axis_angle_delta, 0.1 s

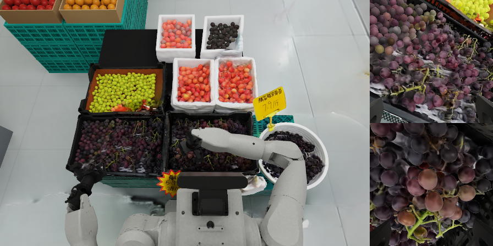R 410 61 167, -4 10 -99, -46 88 11, 76. L 288 534 246, 80 1 -60, 31 -86 40, 89. Camera 63 59 1325, 40 2 -91, 2 -100 -2

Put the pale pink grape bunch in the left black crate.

right position: 0.2 0.2 -1.5; rotation: 0.32 0.85 -0.41 1.6; gripper: 7.6
left position: 0.0 0.0 0.0
